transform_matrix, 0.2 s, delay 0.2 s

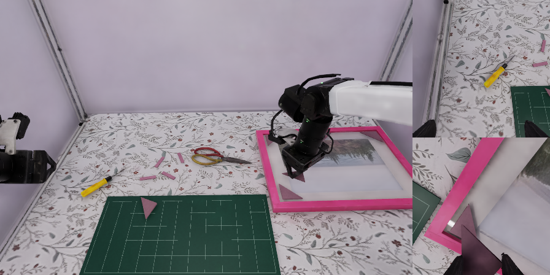R 336 -230 94, 9 5 -99, 58 -82 1, 35. L 279 397 206, 69 -5 -72, -6 -100 1, 84. Camera -161 -6 635, 77 2 -64, -2 -100 -5
right matrix: 0.811 0.578 0.089 0.336 0.576 -0.816 0.054 -0.230 0.104 0.008 -0.995 0.094; gripper: 0.035
left matrix: 0.717 -0.064 0.695 0.279 -0.042 -0.998 -0.048 0.397 0.696 0.006 -0.718 0.206; gripper: 0.084

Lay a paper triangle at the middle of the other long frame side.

right matrix: 0.325 0.944 0.048 0.333 0.900 -0.325 0.291 -0.344 0.291 -0.051 -0.955 0.084; gripper: 0.032
left matrix: 0.715 -0.063 0.696 0.279 -0.040 -0.998 -0.049 0.397 0.697 0.007 -0.717 0.206; gripper: 0.085
